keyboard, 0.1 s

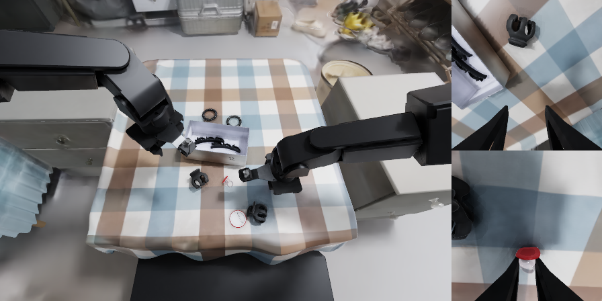R 138 525 192, 0 100 1, -10 -1 99, 18. L -143 418 250, 0 100 0, -62 0 -78, 42. Base. Camera 545, 0 87 49, 100 0 0

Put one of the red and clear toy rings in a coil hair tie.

R> a1 r6 w3 x9 L> z2
